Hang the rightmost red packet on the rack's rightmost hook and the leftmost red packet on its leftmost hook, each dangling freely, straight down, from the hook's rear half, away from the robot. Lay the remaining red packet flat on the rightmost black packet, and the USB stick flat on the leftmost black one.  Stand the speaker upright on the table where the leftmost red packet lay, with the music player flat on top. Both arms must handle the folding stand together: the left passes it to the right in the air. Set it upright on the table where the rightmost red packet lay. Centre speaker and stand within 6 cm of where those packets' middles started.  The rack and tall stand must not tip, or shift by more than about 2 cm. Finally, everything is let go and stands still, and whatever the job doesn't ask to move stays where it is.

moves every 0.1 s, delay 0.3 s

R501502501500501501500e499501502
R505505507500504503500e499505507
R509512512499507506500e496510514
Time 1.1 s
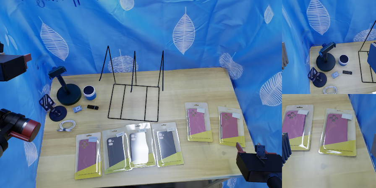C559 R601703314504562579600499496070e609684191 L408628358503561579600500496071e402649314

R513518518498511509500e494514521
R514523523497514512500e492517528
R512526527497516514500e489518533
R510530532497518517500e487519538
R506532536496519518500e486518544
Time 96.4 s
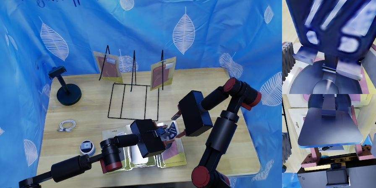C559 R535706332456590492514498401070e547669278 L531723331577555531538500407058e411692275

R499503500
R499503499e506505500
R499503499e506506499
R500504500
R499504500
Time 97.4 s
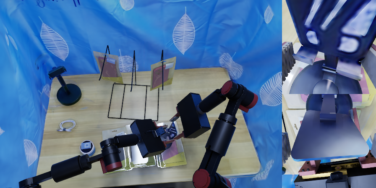C559 R534710332456589492513497401070e548671277 L531723331577555531538500407058e411692275

R500500500500500500460
R500500500500500500460
R500500500500500500460
R500500500500500500460
hold
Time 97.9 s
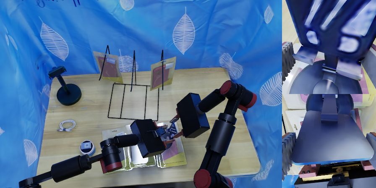C559 R533710332456589491513497401057e549672277 L532723331577555531538500407058e411692275

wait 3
L500500500500500500514
L500500500500500500513
L500500500500500500510
hold
hold
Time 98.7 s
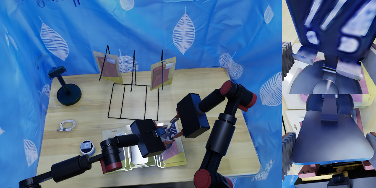C559 R533710332456589491513497401057e549672277 L532723331577555531538500407070e411692275

hold
L496497498
L491493496
L490491496e501507485
L490492496e505508480
L490492496
L491492495
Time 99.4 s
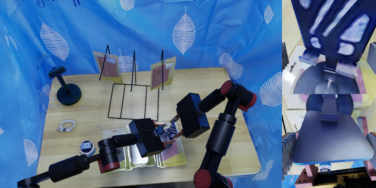C559 R533710332456589491513497401057e549672277 L528720332577555532538501407070e410692273

L491494496e504505485
L495497498e507505486
hold
hold
hold
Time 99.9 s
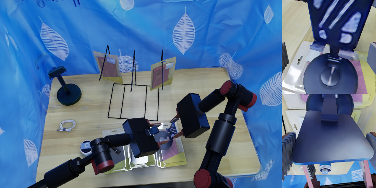C559 R533710332456589491513497401057e549672277 L524716329577555532538501407070e410695267

hold
R502501502500503500490e500501499
R508503508500510499490e501501499
R518504516500518498490e501502498
R527506522500527498490e502503498
R536508526500533498490e502504497
R547509527500539498490e503505496
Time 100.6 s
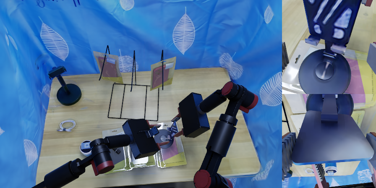C559 R537711335457590497499497400057e550672276 L524716329578555532538500407070e411695266

R556509525500543498490e503505496
R562510520500543498490e503505496
R567510514500544499490e504505496
R569508508501543499490e504505496
R568506501501540499490e504505496
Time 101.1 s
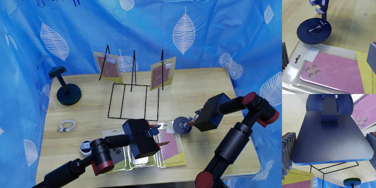C559 R560715347467591524437497422057e551674275 L524716329578555532538500407070e411695266

R561505496501536499490e503504497
R554503493502530499490e502503497
R540502492502522499490e502503498
R524501495501513499490e502502499
R509500498500504500490e501501500
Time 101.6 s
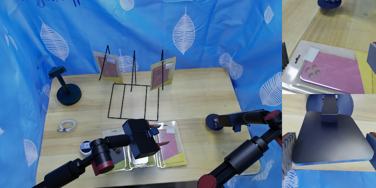C559 R595719348493591540401498487057e552676273 L524716329578555532538500407070e411695266

hold
hold
hold
hold
hold
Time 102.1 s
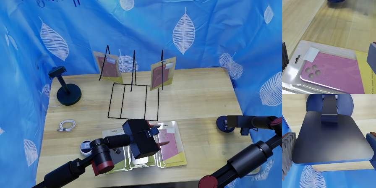C559 R604720345500591542400499503057e553677272 L524716329578555532538500407070e411695266

hold
R500506500
R500512500
R500515499
R499514499
R499511499
R500508500
R500507500
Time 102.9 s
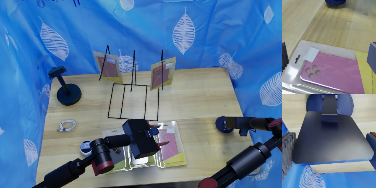C559 R604725345501591542400499503057e553678270 L524716329578555532538500407070e411695266

R500504500500500500514
R500501500500500500514
R500500499500500500511
hold
hold
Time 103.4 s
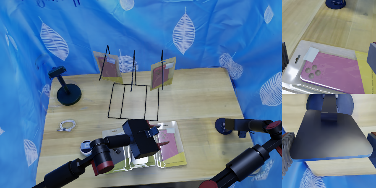C559 R604727346501591542400499503065e553679269 L524716329578555532538500407070e411695266

hold
R500494499
R500488497
R500487497
R500486497
R500486497
R500490498e504502501
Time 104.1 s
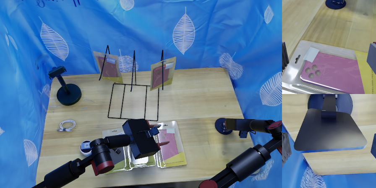C559 R604724345501591542400499504070e553679269 L524716329578555532538500407070e411695266

R500490498e504502501
R501487497
R500487497
R500486497
R500486497
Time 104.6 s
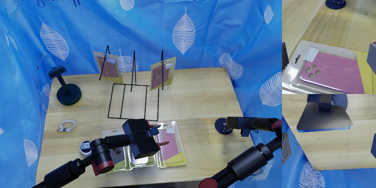C559 R603717343500591542400499503070e553678271 L524716329578555532538500407070e411695266

R501489498
R501495499
hold
hold
hold
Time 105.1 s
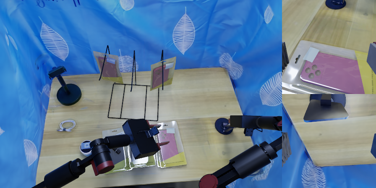C559 R603712342500591542400499503070e554677273 L524716329578555532538500407070e411695266

hold
hold
hold
hold
hold
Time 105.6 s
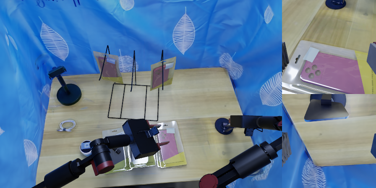C559 R603712342500591542400499503070e554677273 L524716329578555532538500407070e411695266

hold
hold
hold
hold
hold
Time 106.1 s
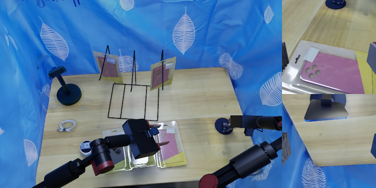C559 R603712342500591542400499503070e554677273 L524716329578555532538500407070e411695266

done
